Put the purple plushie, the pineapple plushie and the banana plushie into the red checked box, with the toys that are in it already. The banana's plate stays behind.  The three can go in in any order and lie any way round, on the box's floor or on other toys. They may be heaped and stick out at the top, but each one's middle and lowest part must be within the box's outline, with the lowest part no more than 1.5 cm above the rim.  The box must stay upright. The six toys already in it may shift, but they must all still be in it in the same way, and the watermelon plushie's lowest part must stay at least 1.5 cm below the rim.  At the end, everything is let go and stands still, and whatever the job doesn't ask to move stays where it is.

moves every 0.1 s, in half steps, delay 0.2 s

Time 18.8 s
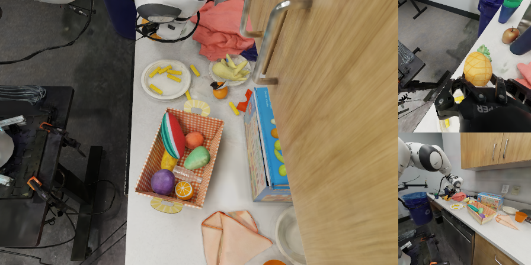C563 R468676434459581542579509560070e399575351

R511448298475490474490
R513448300476490473490
R515450303476490473490
R517454304479490473490
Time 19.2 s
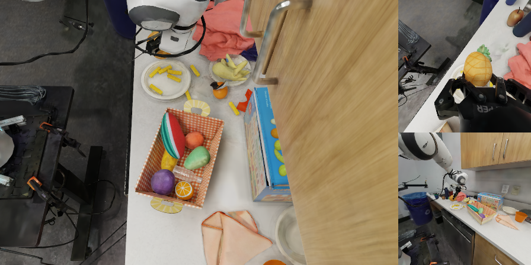C563 R476670407469589533578503563070e392567345

R518456306479490473490
R519458307478490475490
R519460310478490475490
R520460311479490476490
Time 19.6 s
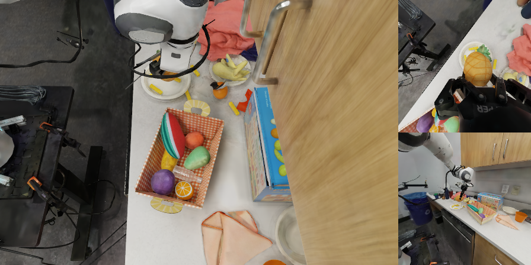C563 R484665380481595525575498566070e386561339

R520462314479490476490
R522462313480490478490
R520464314480490478490
R521466316479490479490
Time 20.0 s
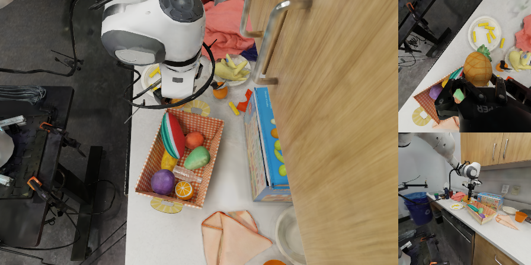C563 R492660353494598516572493569070e382558335

R523470317479490479490
R522476323481490482490
R524482327481490485490
R522486353484492488490
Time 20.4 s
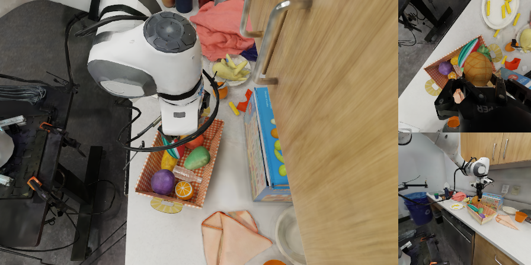C563 R499657326505599509569490572070e381557330

R522492380486494491490
R513496424490496495490
R505496458492496499490
R500494479493496501490
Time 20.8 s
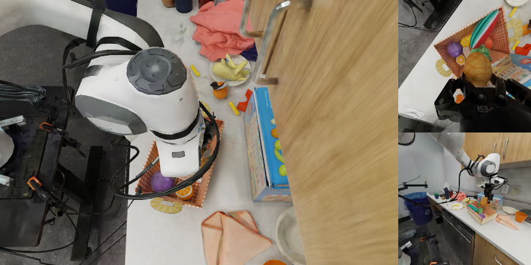C563 R503656305513599503566489574070e381558326

R495492486493498501490
R492490485493498501490
R492490485494498502490
R492490488
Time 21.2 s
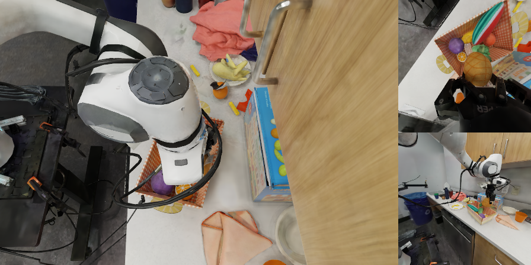C563 R504656303513599502565489575070e382559325

R492492494
R490494495
R490496498
R490496501
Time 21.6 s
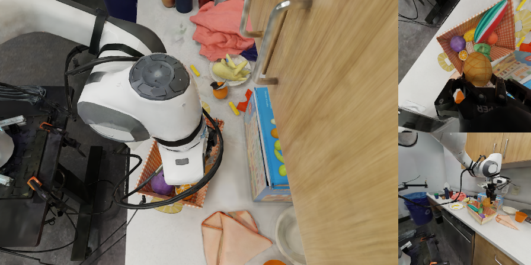C563 R505656301514599500564491576070e382559325

R491496502
R494496502
R497498503
hold
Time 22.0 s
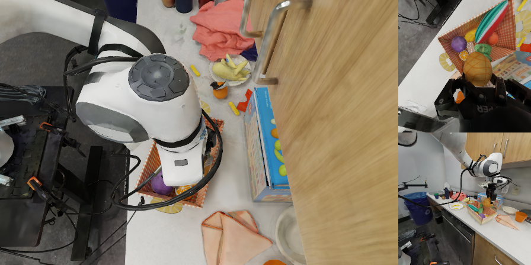C563 R504655301513599500564491576070e382559325

hold
hold
hold
hold
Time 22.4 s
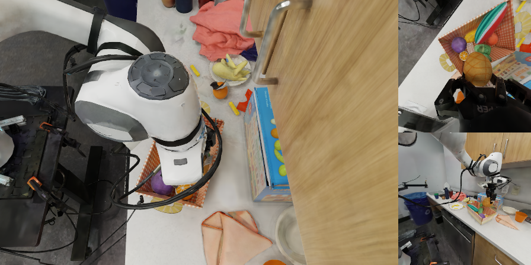C563 R504655301512599500565492576070e382558325

R490520504496472498490
R483536507493444498490
R483562507493446498490
R487580503495458497490
R494590500496476496490
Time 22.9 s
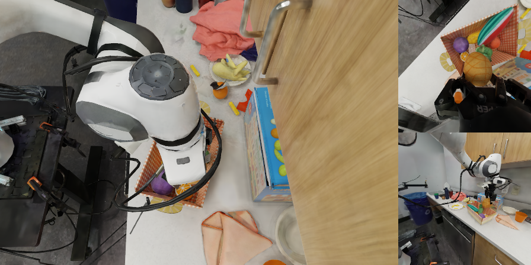C563 R502657302511599500554493584070e382558325

R501598499499484496490
R507592496499490496490
R509584495500492494490
R510568494500494494490
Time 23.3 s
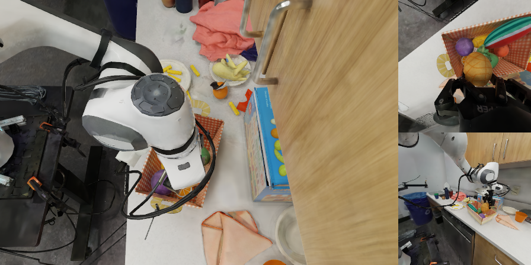C563 R500669303510599500545495589070e384560324

R509556495500494494490
R507538496500494494519
R506526495499494496519
R503520495499496496519
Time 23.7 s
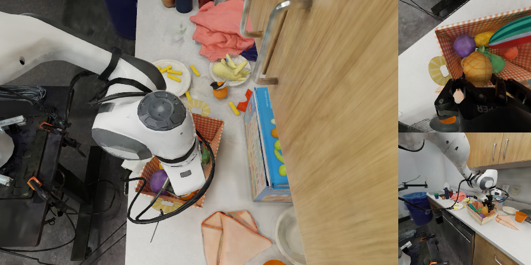C563 R501678303511599501544495590070e387562323

R503518495499496496513
R506514495499496496500
R506512495499496496500
R506510495
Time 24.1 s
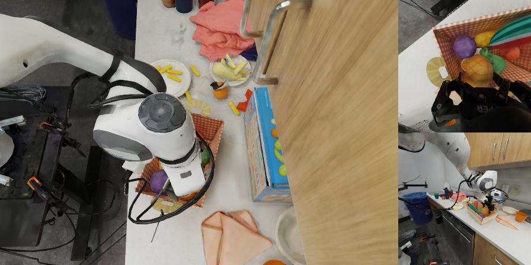C563 R500679303511599501544495590088e388563323

R503508495
R502504496
hold
hold
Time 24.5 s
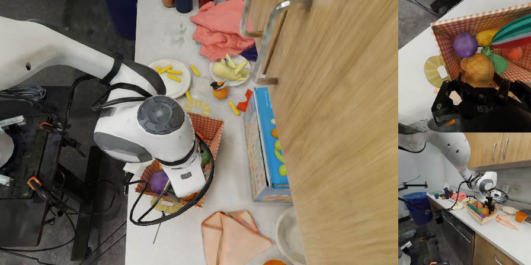C563 R501681302512599500542495591088e388563323

hold
R496468501
R491438502
R487406519501496499500
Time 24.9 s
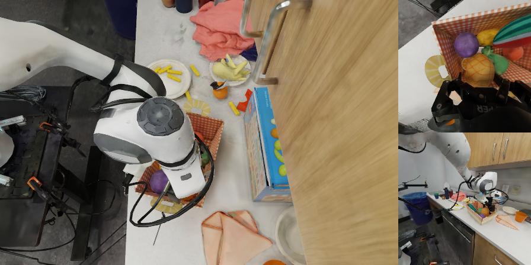C563 R501681302513599500542495591088e388563323

R478382535501490501500
R483392587497484500482
R492412635493480495482
R505450675488478489484
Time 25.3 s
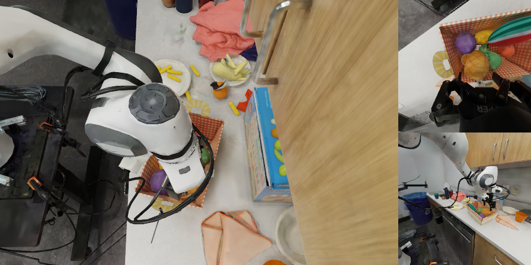C563 R502670303515599500539494592087e384560325

R512480689484480488494
R522500688480482483500
R530508682478484482500
R534510678478484482500
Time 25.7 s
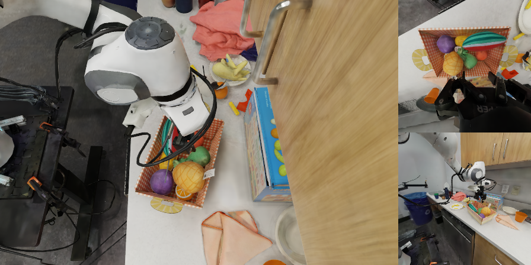C563 R505662328521598497526497596070e380556332

R542514674478484482500
R550518675478484482500
R558520675478486482500
R566524674478486482500
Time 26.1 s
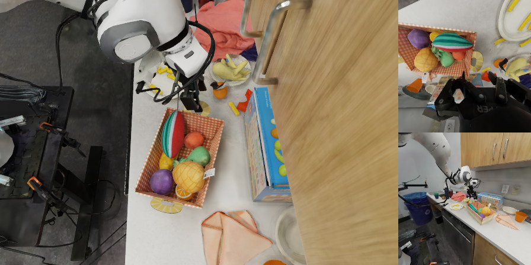C563 R508663357531595490515506599071e381558340

R573526673478486482500
R580534667478486484500
R585538660477488486500
R584538629479494489500
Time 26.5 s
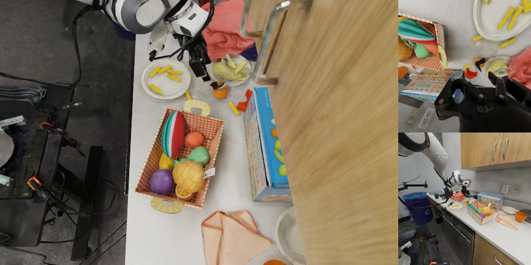C563 R514667385540590485504515599071e388564351

R581538601482498489500
R563524556488502492500
R548510524491506492500
R534496502495508494500
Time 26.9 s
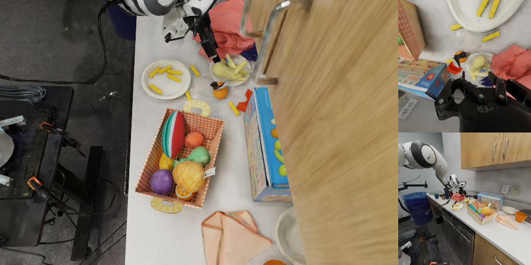C563 R522674406545587482496522598071e396576361

R522488494495508494500
R513486494495508497500
R509490498495508497500
R506494500496506498500
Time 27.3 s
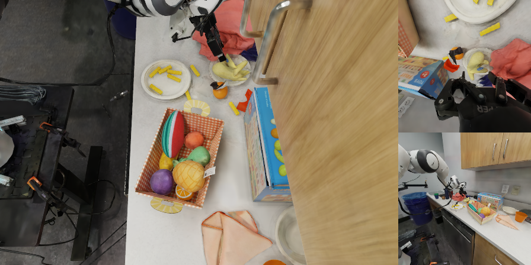C563 R526675408547586481497523597071e398581364

hold
hold
hold
hold
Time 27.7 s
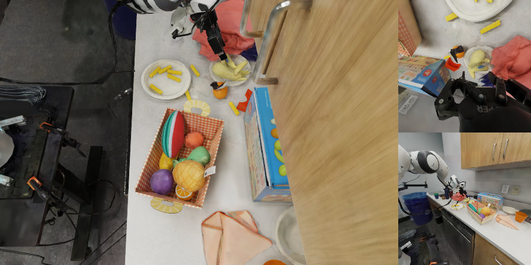C563 R527674408547586478500525597071e399582365

hold
hold
hold
hold
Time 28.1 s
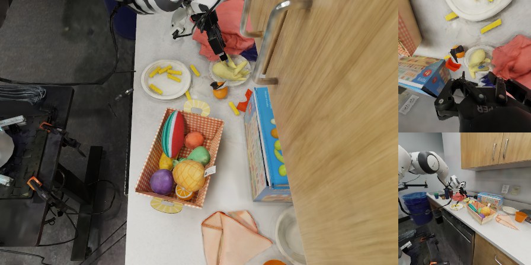C563 R528674407547585478500525597071e399582365

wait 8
R507520496515514502500
R515542492531528502500
R525564489535530504500
R535580491534526505500
R543586497525516502500
R546586504518508500500
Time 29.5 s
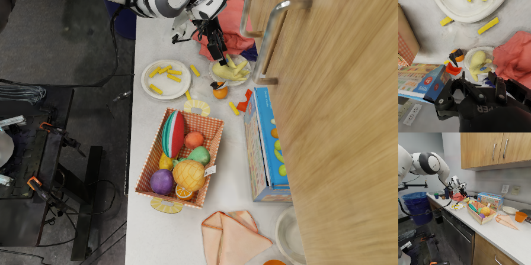C563 R528679405544588480510517598071e401584364

R545576508516504500500
R542564511513504499500
R538550509511502498500
R535540509510502499500
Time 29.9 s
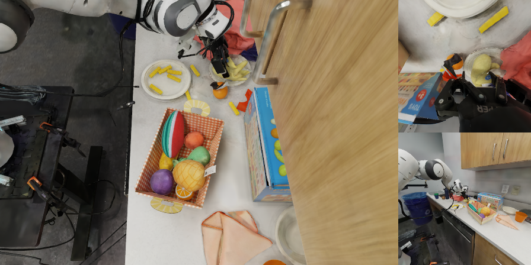C563 R532690403542589482515512598071e405591363

R528526510510502499500
R522516510510502499500
R516510510510500499460
R514508507508500501460
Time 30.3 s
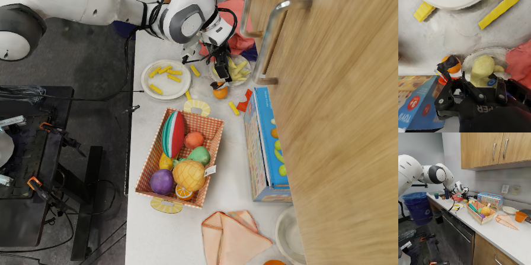C563 R535695403542589483515512598071e407597364

R511508506508500501460
R511508506508500501460
R510508505508500501460
R507508505506498500460
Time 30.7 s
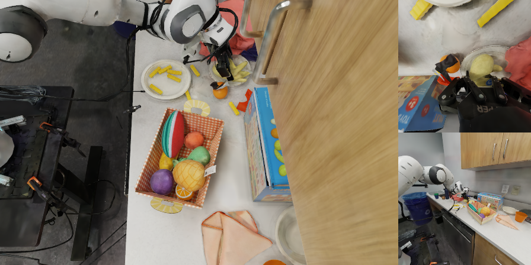C563 R536695403543589484516510598046e408598364

R503506503503498500462
R500504503501498501462
R497504503500498500462
R497504503
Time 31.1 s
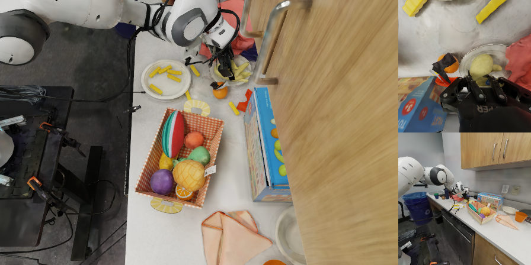C563 R537696404543589486516507598039e408599363

R497504500
R497504500
R497504500
R484476503
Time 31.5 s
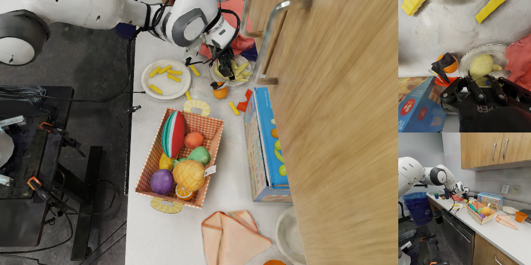C563 R537696404543589487516507599039e408599363

R471448507
R451404490494494502490
R433362469491486505490
R418340425488476511490
R404336385485470516490
R398364339487464525490
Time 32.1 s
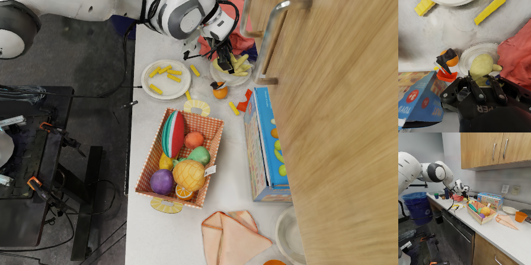C563 R535686405544589488510508599039e406591361

R395392315487458530490
R398422302489454533490
R400442302491450535490
R406454308492446534490
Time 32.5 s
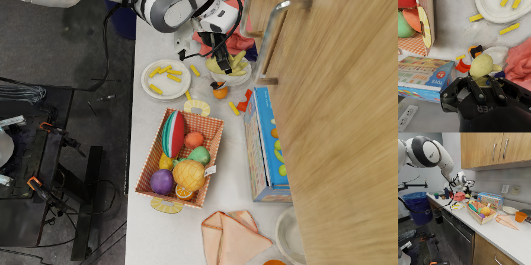C563 R528667384537592492490513599039e397573349

R410460313494442529490
R416474320495442528490
R419488326496444525490
R432506360497454521490
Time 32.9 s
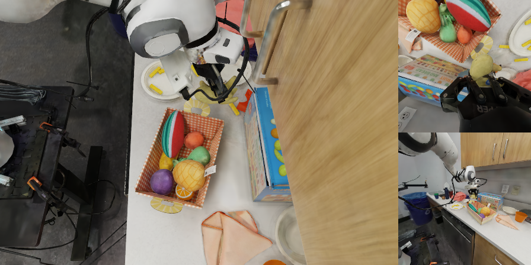C563 R519662354524597498461512591039e391565335

R444520392498466515490
R458514444499478511490
R467504481500488506490
R477494501500496506490
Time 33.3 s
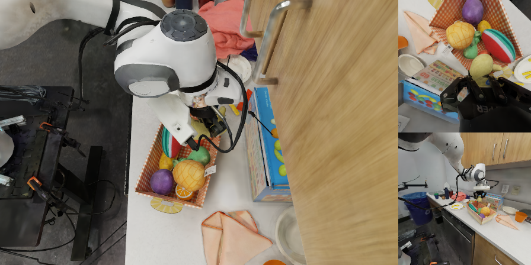C563 R512664331515599501440508580039e388563327

R481488506
R483486502
R483486496
R485486495
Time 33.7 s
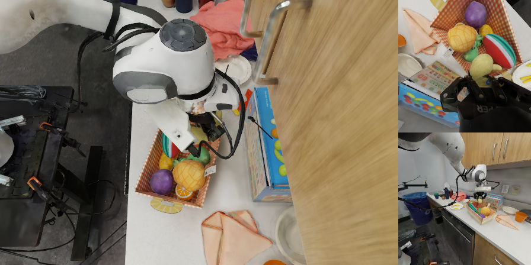C563 R511666330514599502437507577039e388563326

R488486495
R490490495
R495496497
R496500498
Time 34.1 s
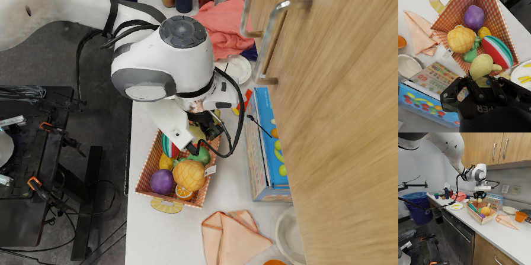C563 R510664330512599502437507577039e387562327

R497504500
R499504499
hold
hold
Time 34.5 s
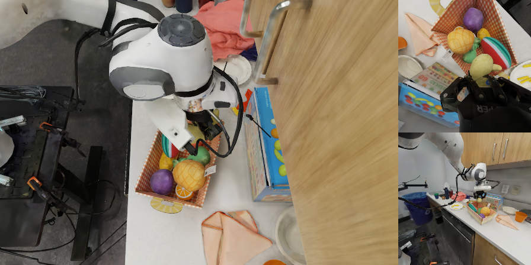C563 R509664330512599502437506577039e387562327

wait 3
R501528501
R500558503
R503578503
R505590503
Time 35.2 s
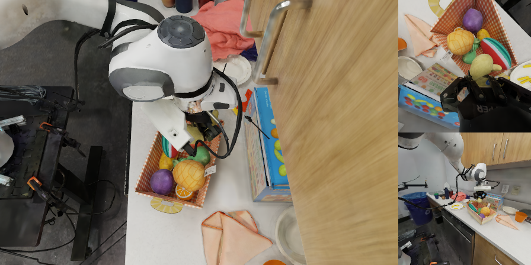C563 R508665330511599502438506578039e387562327

R510580502
R514566501
R517542501497498497525
R517524501496498496525
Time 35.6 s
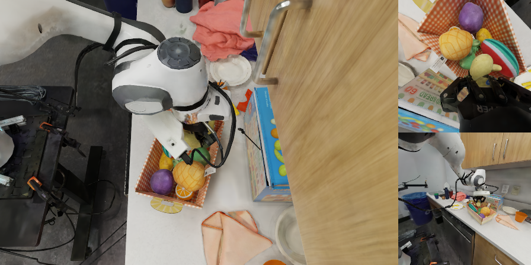C563 R507676330511599503438505578038e389564326

R517512501496498496525
R514508501496498496519
R514510501495498497511
R511510501
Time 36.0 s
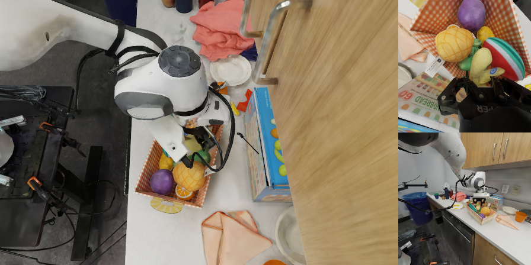C563 R507679330511599503438505578057e390565325

R511510501
R510508499
R507506496
R504502496
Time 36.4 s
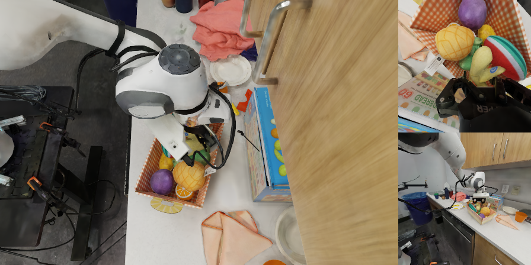C563 R508679330512599502438506578064e391565326

R506500498
R504498499
R506498500
R500472500
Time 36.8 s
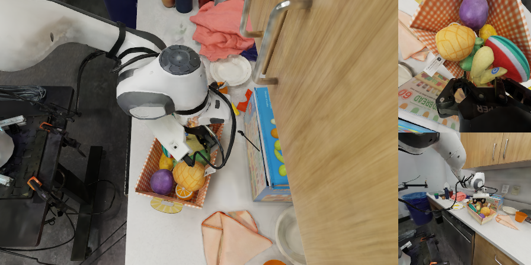C563 R508680330513599501438507578064e391565326

R496446501
R487412501501498499500
R474384501503498497500
R456356501503498492525
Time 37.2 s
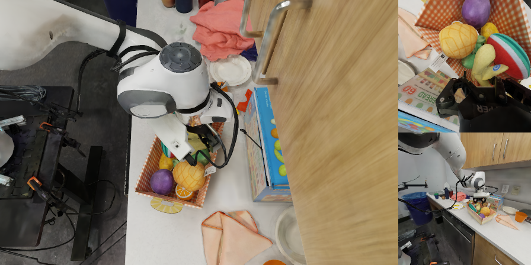C563 R510677329515599501438509578064e390565326

R439340503507498486525
R402366504506498498522
R367400500504496510514
R360446501503496519505
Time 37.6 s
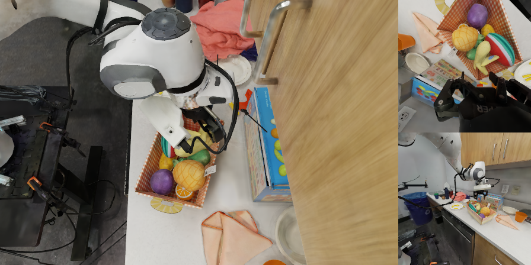C563 R510657329522598500440514579079e382558328

R365480501504494520500
R400500505506494516500
R430506506506494510500
R453504507507496507500
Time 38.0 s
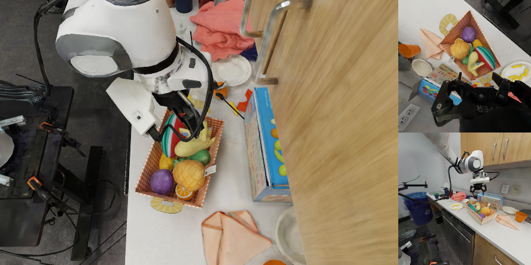C563 R496647328516599499439511579088e370551331

R463502509507496505500
R468500509507496505500
R468498509507496505500
R474496507505496503500
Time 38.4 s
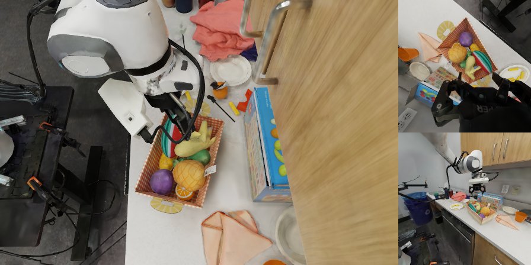C563 R492648327514599499439510579088e367550331

R481496506
R490498504
R496500501
hold
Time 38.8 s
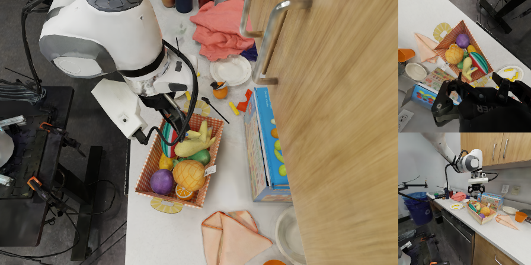C563 R489648328513599502438507578088e365549331

hold
R504502499
R506500500
R506500500
R506500500
R506500500
R506500500
R506500500
R506500500
R506500500
R506500500
R504502502
R504502502
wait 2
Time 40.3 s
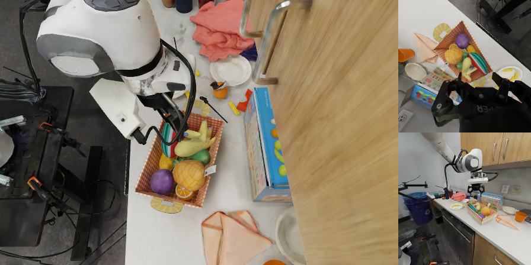C563 R488647328513599502437507578088e364549332

hold
hold
hold
hold
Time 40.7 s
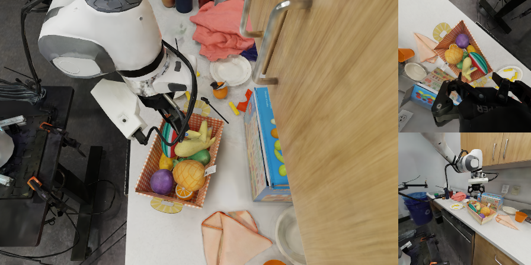C563 R489648328513599502437506578088e365549331

hold
hold
hold
hold
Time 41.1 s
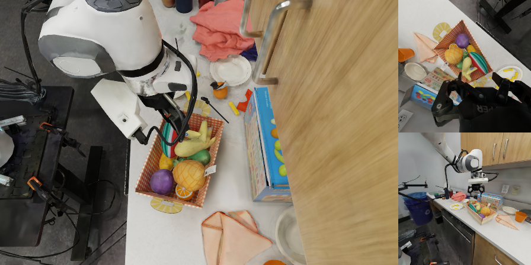C563 R489648328513599502437506578088e365549331

hold
hold
hold
hold
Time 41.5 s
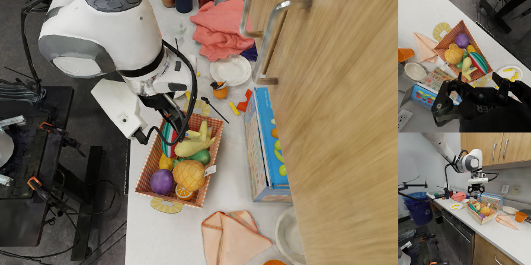C563 R489648328513599502437506578088e365549331

hold
hold
